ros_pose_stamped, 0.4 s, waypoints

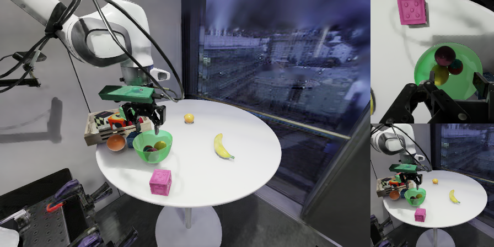R 452 -20 139, 1 1 -100, -56 83 0, 66. Camera 259 -417 400, 60 64 -48, 73 -69 -1
pose: {position: {x: 0.4518, y: -0.0196, z: 0.1385}, orientation: {x: -0.291, y: 0.957, z: 0.002, w: 0.005}}
gripper: {position: 0.0656}

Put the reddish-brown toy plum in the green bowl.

pose: {position: {x: 0.4518, y: -0.0209, z: 0.1489}, orientation: {x: -0.291, y: 0.957, z: 0.000, w: 0.002}}
gripper: {position: 0.0654}
